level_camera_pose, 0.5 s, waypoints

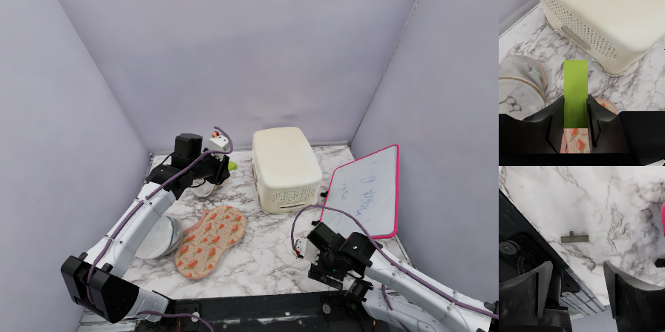R 253 754 176, -7 99 11, 36 -8 93, 68. L -103 549 447, 54 55 64, 77 0 -64, 26. Camera 822, -2 76 65, 100 3 0
R563689294493599511536492593068 L474637362554555564577500436026

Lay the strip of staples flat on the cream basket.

R565702293502600498537501593067 L508642373553556563577499436001
